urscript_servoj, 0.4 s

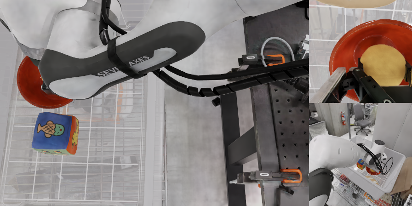R joints -6 65 0 -63 4 134 -12, 792 -73 58, 12 4 -99, -7 100 3, 58. Camera 563 209 796, 0 -29 -96, -100 -2 0
servoj([-0.1034, 1.1258, -0.0010, -1.0927, 0.0617, 2.3449, -0.2118])
rq_move(88)

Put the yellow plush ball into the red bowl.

servoj([-0.0969, 1.2021, -0.0078, -1.0136, 0.0590, 2.3720, -0.1988])
rq_move(203)
